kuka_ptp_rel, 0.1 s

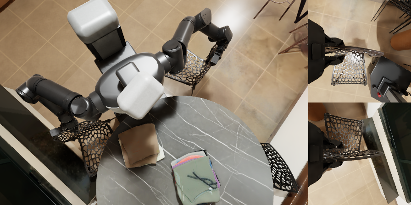R joints 82 -30 -19 -113 -118 -14 -34, -112 -543 -57, -5 -32 -95, -100 7 2, 24. L joints 57 51 33 -62 -13 -27 -50, 21 665 -45, 7 -12 -99, -88 -48 0, 24. Camera 240 -35 1203, -15 10 -98, 55 84 0

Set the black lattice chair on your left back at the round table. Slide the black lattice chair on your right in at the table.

R: PTP_REL {A1 0.44, A2 -1.07, A3 -0.20, A4 0.93, A5 0.56, A6 1.03, A7 1.25}
R: GRIP(0.0)
L: PTP_REL {A1 -0.73, A2 0.43, A3 -0.09, A4 0.79, A5 0.65, A6 0.68, A7 -0.80}
L: GRIP(0.0)
